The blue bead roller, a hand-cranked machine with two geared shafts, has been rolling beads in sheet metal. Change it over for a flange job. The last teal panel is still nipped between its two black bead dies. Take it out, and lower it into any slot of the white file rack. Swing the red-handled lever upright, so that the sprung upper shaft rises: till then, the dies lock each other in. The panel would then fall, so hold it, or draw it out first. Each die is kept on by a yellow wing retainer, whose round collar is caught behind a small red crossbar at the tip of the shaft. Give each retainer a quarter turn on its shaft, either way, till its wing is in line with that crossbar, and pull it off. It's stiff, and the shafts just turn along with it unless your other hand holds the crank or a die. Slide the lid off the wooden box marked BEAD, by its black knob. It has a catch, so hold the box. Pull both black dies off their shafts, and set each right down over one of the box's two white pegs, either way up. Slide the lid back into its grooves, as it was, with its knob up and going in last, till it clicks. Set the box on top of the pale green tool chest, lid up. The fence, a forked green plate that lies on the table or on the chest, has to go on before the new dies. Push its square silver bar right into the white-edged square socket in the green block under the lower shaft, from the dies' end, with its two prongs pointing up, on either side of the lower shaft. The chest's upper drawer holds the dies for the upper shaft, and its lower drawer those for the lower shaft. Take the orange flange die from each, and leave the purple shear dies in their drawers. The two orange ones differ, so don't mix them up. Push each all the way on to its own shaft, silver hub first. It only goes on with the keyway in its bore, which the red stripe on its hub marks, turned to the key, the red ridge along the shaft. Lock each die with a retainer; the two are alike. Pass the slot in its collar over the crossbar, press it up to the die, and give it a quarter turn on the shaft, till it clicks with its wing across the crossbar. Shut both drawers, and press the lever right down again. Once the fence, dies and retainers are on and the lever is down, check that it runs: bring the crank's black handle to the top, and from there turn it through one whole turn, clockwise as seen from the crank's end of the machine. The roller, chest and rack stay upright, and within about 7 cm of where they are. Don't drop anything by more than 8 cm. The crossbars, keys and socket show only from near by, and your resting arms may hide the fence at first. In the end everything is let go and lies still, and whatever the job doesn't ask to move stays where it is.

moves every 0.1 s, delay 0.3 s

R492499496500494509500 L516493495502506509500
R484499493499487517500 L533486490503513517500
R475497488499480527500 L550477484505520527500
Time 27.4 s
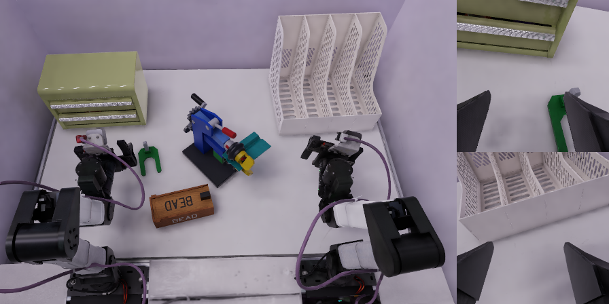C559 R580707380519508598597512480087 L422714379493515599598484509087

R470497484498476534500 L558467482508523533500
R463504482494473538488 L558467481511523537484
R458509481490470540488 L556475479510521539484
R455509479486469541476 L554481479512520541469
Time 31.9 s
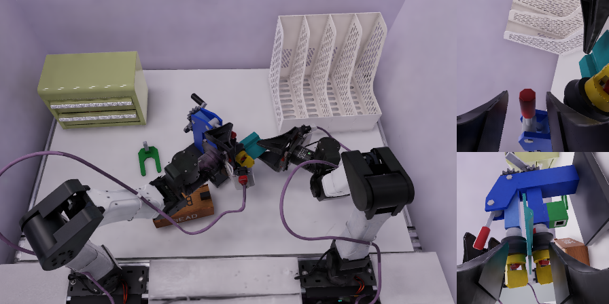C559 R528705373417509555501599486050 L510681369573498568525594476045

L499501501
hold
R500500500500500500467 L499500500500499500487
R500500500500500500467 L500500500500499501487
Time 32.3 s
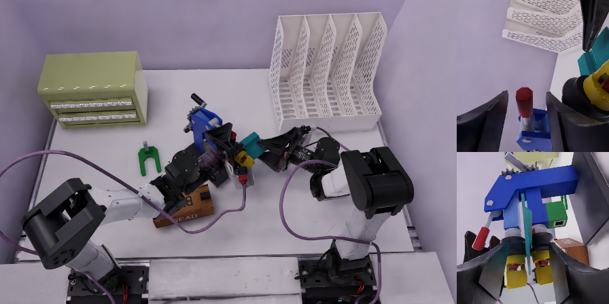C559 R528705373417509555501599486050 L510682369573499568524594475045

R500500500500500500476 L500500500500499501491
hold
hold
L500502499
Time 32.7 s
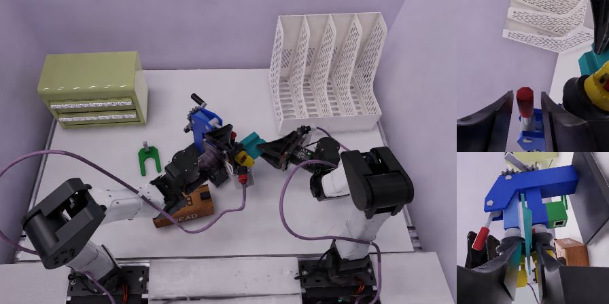C559 R528705373417509555501599486019 L510682369573499569525594476033

L500502499
R500500500500500500482 L500502499500500500487
R500500500500500500482 L500502500499500500488
R501500500500500500490 L499502500499500500491
R501503500
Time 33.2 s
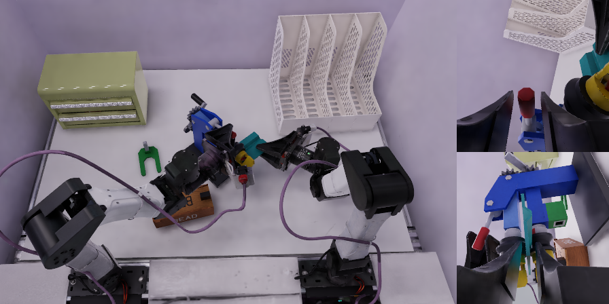C559 R528705373417509555501599486014 L510681370573498569524594476031

R501503500
R500503500
R500503499 L500501500500500500491
R500503500 L500501500500500500491
R500503500 L500501500500500500493
R501503500 L500500500500500500495
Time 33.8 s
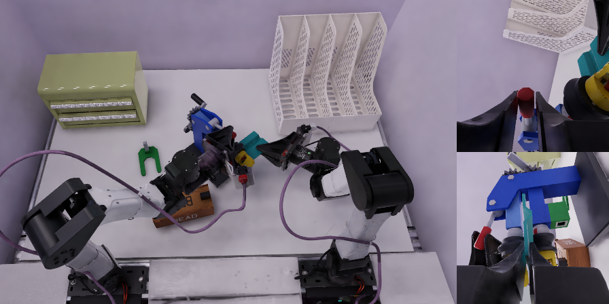C559 R528705373417508555501599487004 L510682370573499569524594476019

R500503499 L500500500500500500495
R500503500 L500500500500500500495
R501503500 L499497501497500497505
R500503500 L498495501493500493500
R500503500 L496489504485500485500
R501503500 L493482506477501478500
R501503500 L490477510469501470500
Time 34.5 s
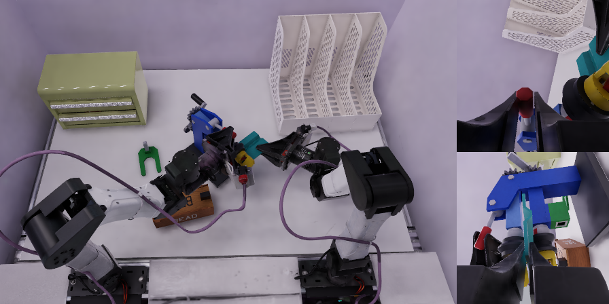C559 R528705373417508555501599487004 L510682369573499568524594475017

R501503499 L487474513465501465500
R501503499 L484474516462500462500
R501503499 L483476517462500461500
R501503499 L481481519462500463500
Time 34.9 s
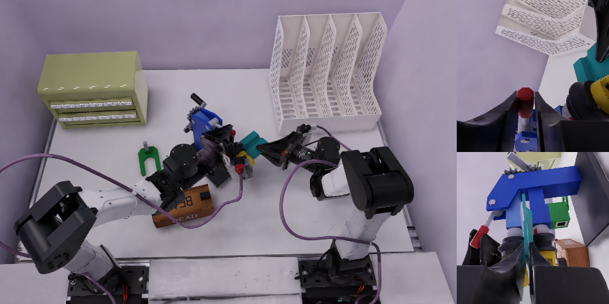C559 R528705373417508555501599488004 L509679370574501568535585461018

R500502499 L482487518462500465500
R500499499 L482491518463501466500
R500497499 L482495518463501467500
R500496499502500498497 L483498516467501470500
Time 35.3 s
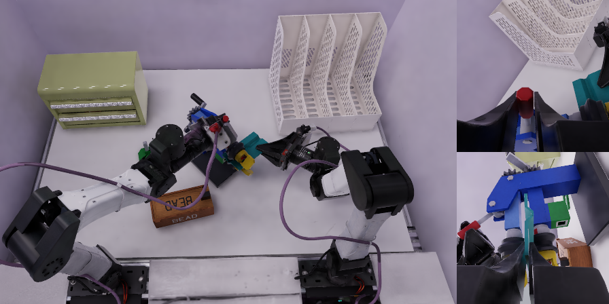C559 R528705373417509554500599484004 L505672375573498568559551438017

R500495499503500498497 L485500514469501473500
R500494499504500498497 L490502509478501481500
R500494499505500499497 L495503504485501488500
R500494499505500499497 L498503501491501494500
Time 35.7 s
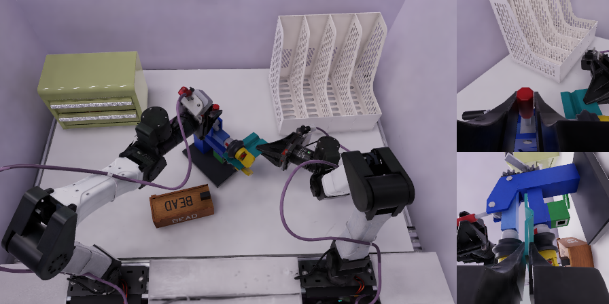C559 R528705373417510554500598482004 L499669381573498569569509428017

R500494499506500499497 L499503500494501496500
R500494499506500499497 L499502499495500497500
R500494499506500499497 L499502499495501498500
R500494499506500499497 L500502499496501498500
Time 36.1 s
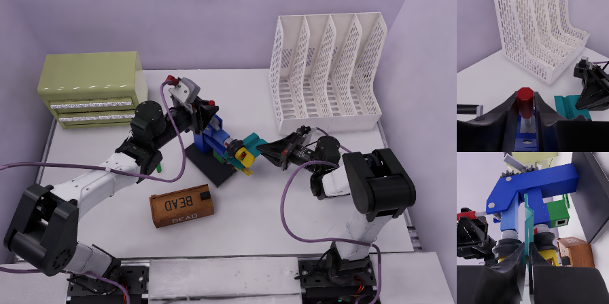C559 R528705373417511555500598481004 L497669383572498570569493428017

R500495499505500499497 L500502499496501499500
R500495499505500499497 L500502498497501499500
R500496499503500500497 L500502498497501499500
R500496499 L501502498
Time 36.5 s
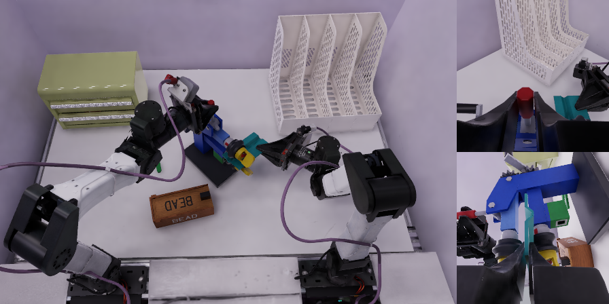C559 R528705373417510555501598482004 L497669384571498570570491429017

R500497499 L501502498
R500497499 L501502498
R499497500 L501502498
R499498500 L501502498
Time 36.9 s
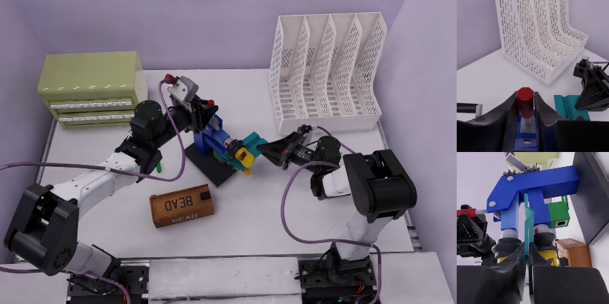C559 R528704373417510555502599485004 L497669384571498570570490429017

R500498500 L501502498
L501502498
L501502498
L501502498
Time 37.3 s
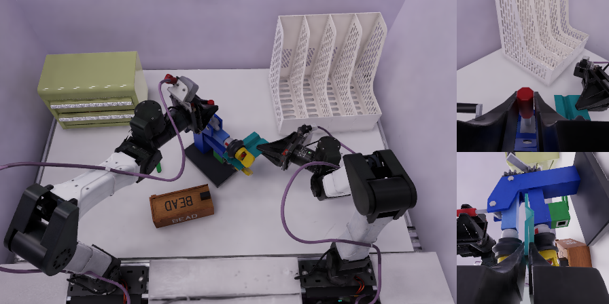C559 R528704373417509555502599485003 L497669384571498570570490429017

R501496502503500497497 L501502498498501499516
R503492504506500493497 L501502498497501499516
R508488508510500490497 L499502496498501500521
R512486513511500488497 L496500495501501501509
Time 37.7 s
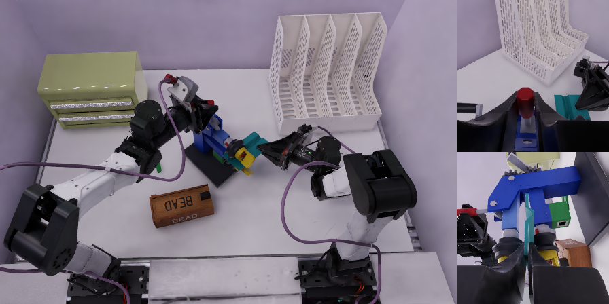C559 R528704373417509556502599486003 L497669384571498570570490429018

R517484520511500488497 L488498488503500502506
R522483524510500488497 L480496481505500502500
R525481522509499489497 L473498476501498502500
R526479518508499490497 L471499475498498502500
